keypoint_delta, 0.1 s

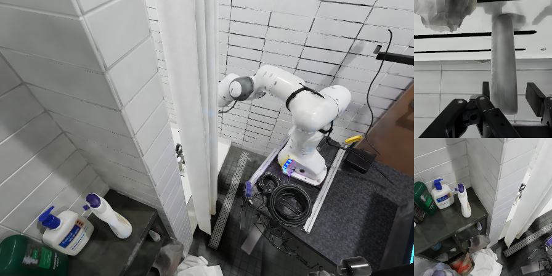R -170 1062 711, -44 45 -77, 87 -1 -50, 45. Camera 838, 0 76 65, 100 0 0

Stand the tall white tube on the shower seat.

R536438550504520511493516510
